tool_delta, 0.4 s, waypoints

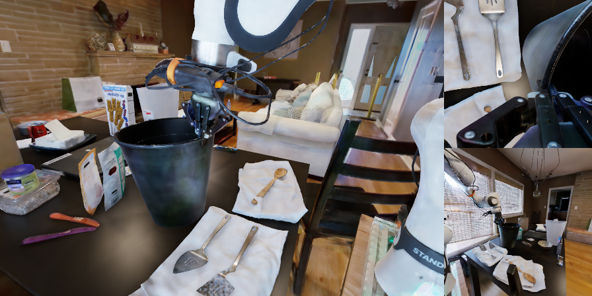R -41 191 486, -12 99 8, -84 -14 52, 5. Camera 483, 1 39 92, 100 -3 0

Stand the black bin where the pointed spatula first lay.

R509495517495501501495
